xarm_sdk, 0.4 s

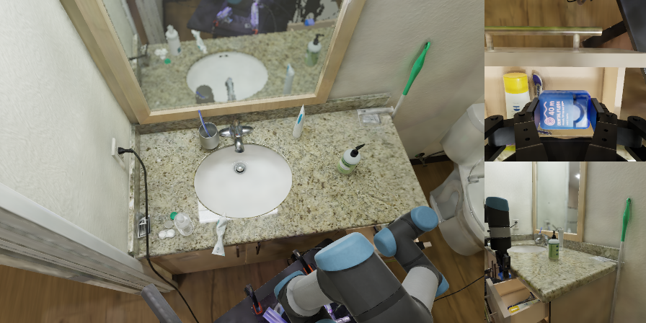R 452 70 8, 1 3 -100, -85 53 1, 47. Camera -154 208 1213, 29 35 -89, 77 -64 0
arm.set_servo_cartesian([452.2, 69.5, 8.2, 179.7, 2.1, -122.1])
arm.set_gripper_position(474)

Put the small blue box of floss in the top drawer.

arm.set_servo_cartesian([452.9, 72.0, -19.0, 179.6, 2.1, -122.2])
arm.set_gripper_position(76)
